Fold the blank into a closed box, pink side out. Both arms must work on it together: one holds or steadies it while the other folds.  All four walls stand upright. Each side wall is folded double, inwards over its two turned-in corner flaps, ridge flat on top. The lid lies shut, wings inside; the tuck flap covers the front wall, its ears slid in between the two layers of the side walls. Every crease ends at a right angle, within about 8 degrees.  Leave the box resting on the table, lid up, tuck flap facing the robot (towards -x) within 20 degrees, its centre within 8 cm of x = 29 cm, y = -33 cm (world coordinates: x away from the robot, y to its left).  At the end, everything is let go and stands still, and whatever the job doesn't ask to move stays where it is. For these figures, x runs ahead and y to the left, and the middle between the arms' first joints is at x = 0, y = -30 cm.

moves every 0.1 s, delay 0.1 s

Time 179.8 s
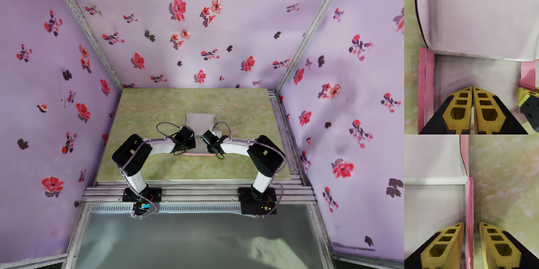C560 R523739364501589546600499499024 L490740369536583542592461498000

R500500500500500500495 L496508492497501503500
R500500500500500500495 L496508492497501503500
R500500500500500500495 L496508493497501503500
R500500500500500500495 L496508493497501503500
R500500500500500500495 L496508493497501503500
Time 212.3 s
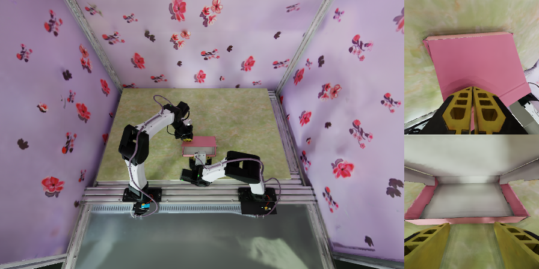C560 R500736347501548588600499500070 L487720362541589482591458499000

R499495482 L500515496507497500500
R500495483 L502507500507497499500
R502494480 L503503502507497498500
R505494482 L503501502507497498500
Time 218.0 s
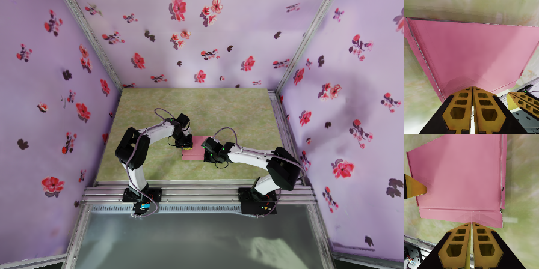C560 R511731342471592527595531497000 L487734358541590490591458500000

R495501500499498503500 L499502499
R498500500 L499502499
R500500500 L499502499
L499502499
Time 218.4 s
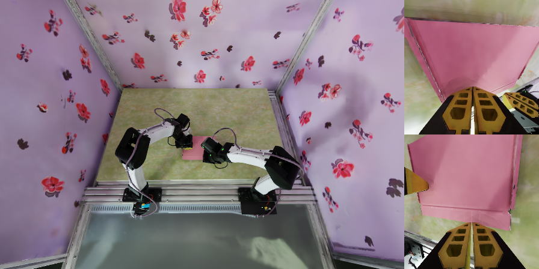C560 R509731341467591525594534500000 L487734358541590490591458500000

L499502499
L499502499
L499502499
L499502499
L499502499
R501503501501501499500 L499502499
R501506501502502499500 L499502499
R501507501503502500500 L499502499
R501509501504502499500 L499502499
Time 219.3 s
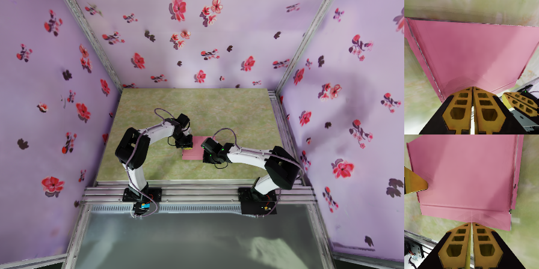C560 R509732341467591525594534500000 L487734358541590490591458500000

R500509503505503500500 L499502499
R499508504505503500500 L499502499
R499506504504503500500 L499502499
R499503505503503499500 L499502499
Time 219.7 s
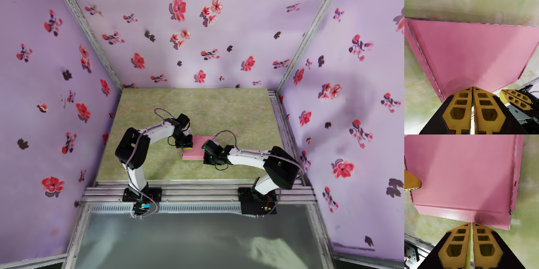C560 R510735340467591526594534501000 L487734358541590490591458500000

R499501504503503499500 L499502499
R499501503502503499500 L499502499
R499501503502503499500 L499502499
R499501503502503500500 L499502499
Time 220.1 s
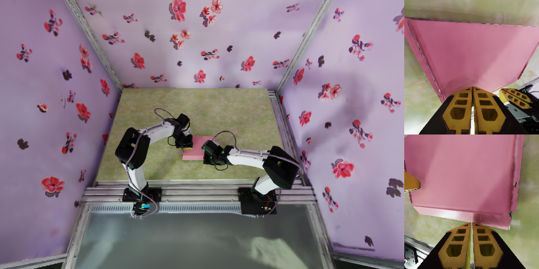C560 R510735341467590527594534501000 L487734358541590490591458500000

R499500503502503500500 L499502499
R499500502 L499502499
L499502499
L499502499
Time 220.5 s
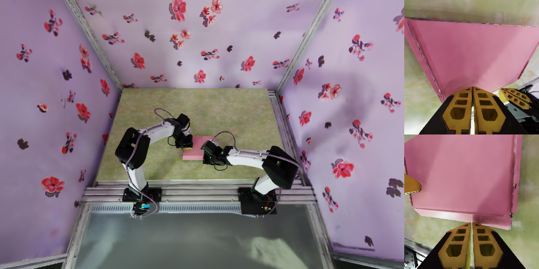C560 R509735341468590530594534499000 L487734358541590490591458500000

L499502499
L499502499
L499502499
L499502499496493501500
L499502499493487502500
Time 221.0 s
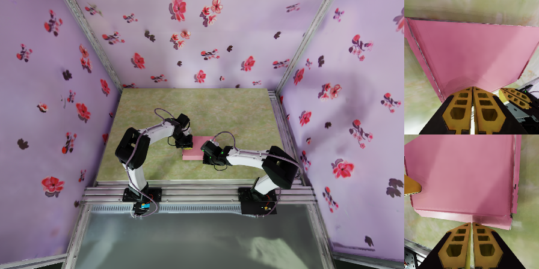C560 R509735342468590530594534499000 L487734358541590490591458500000

L499502499491481502500
L499502499489479502500
L498502499489478503500
L498502498488477503500
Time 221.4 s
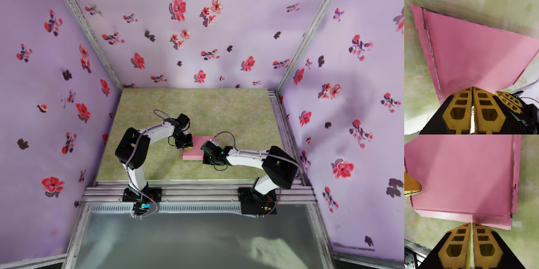C560 R509735342468590530594534499000 L487733358542590491590460517000

L498502498488477503500
L497503497487476503500
L497503496490483503500
L497503496493489502500
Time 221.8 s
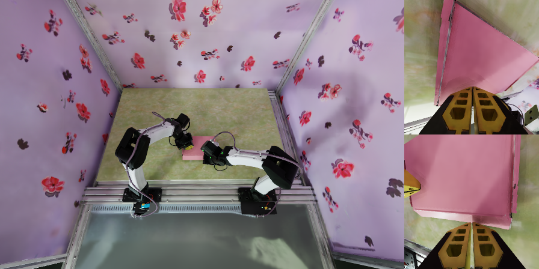C560 R509735342468590530594534499000 L487733358542590491585464539000

L496503496495494502500
L496503495496497502500
L496503495496498502500
L496503495497498502500
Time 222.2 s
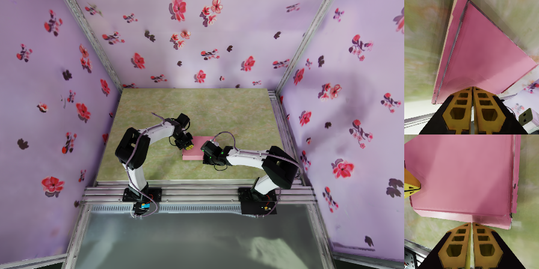C560 R509735342468590530594534499000 L487733358543590492582465545000

L496503495497499502500
L497502496
R500501501501500500500 L497502496
R500503502503501500500 L497502496
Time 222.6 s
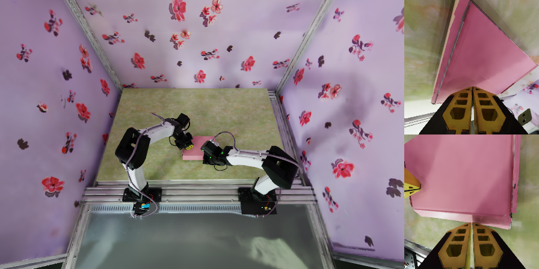C560 R509735342468590530594534499000 L487733358543590492582466546000

R500504503505501500500 L497502496
R500505505507502500500 L497502496
R499502509507503500500 L497502496
R499499513507503501500 L497502496
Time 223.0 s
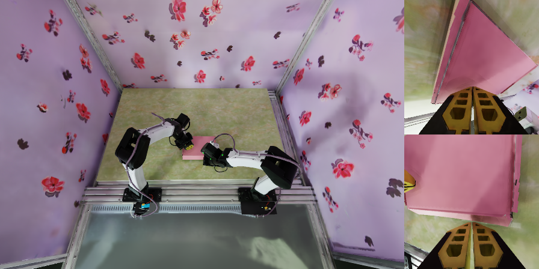C560 R510738341469589533594533500000 L487733358543590492582466547000

R498497513506503501500 L497502496
R499497513506503501500 L497502496
R500498514506503501500 L497502496
R501499513505503500500 L497502496
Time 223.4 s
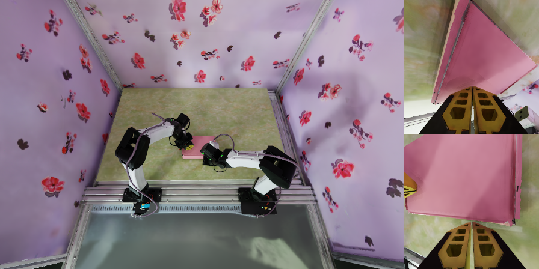C560 R509738343469588537594533500000 L487733358543590492582466547000

R501498510504503500500 L497502496
R500498508503502500500 L497502496
R500497507503502500500 L497502496
R501497507 L497502496
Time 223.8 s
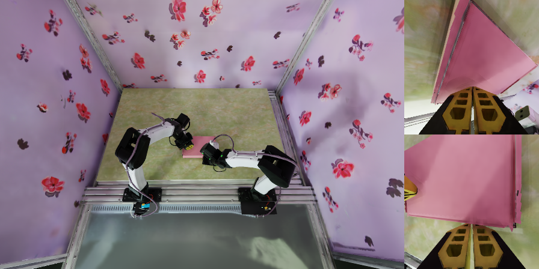C560 R509738344469587539594533500000 L487733358543590492582466547000

R501497506 L497502496
R500497505 L497502496
R500498504 L497502496
R500498503 L497502496
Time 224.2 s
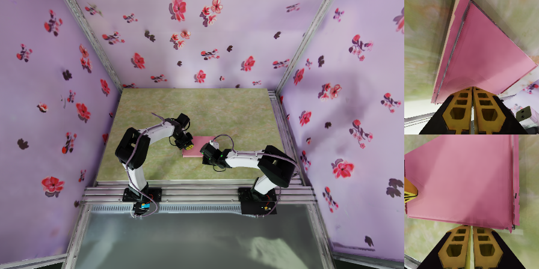C560 R509738345470586540594533500000 L487733358543590492582466547000

R499498502 L497502496
R499498502 L497502496
R499498502 L497502496
R499498502 L497502496
R499498502 L497502496
R499498502 L497502496
R499499502 L497502496
R499498502 L497502496
R499498502 L497502496
R499499502 L497502496
R499498502 L497502496
R499498502 L497502496
R499499501 L497502496
L497502496
L497502496
L497502496
L497502496
R499497494 L497502496
R499495486 L497502496
R500494479 L497502496
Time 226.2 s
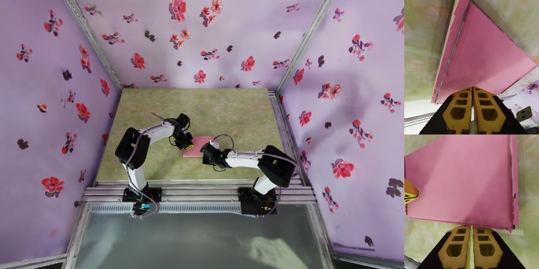C560 R509738345470586541594533499000 L487733359543590492581466547000

R501492474 L497502496
R516487474499499502540 L498496497
R534485476497500501540 L499490499
R540490479496500500535 L499488500
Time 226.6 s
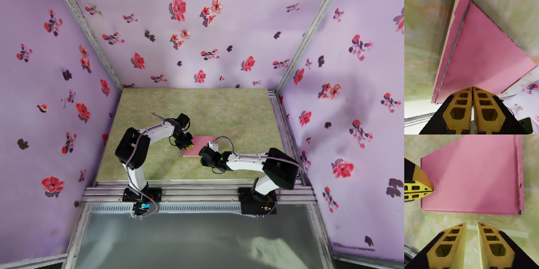C560 R508733342466583545593538501027 L487733359543590492581466547000

R545494478495499498511 L499479499
R547498476493497497506 L499469499
R543502474492496496500 L500467500
R543500473492494497500 L493469495505503500540
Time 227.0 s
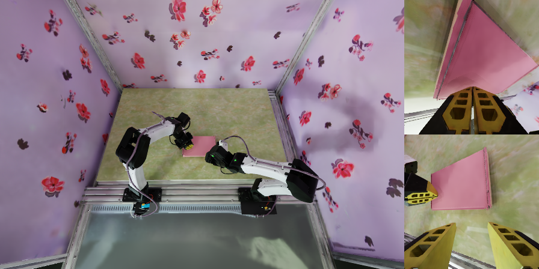C560 R518724341463579549590543497050 L487732358541591490582469548000

R543502470492492497500 L484474488511506500540
R540506470492492496500 L482475486512507500531
R526512471491491495500 L479473486517510499510
R514520473490491494500 L479474490521512498505
